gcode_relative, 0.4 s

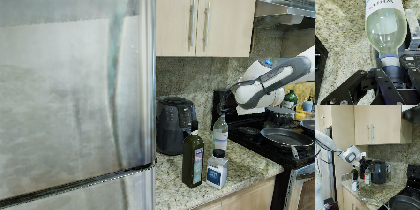R 551 -22 294, 63 -2 -78, 4 100 0, 30. Camera -171 641 575, 89 -37 -24, -39 -92 0

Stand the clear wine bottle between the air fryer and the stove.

G91 G1 X23.8 Y-13.1 Z-1.0 A0.1 B-0.1 C-0.9 S0.0
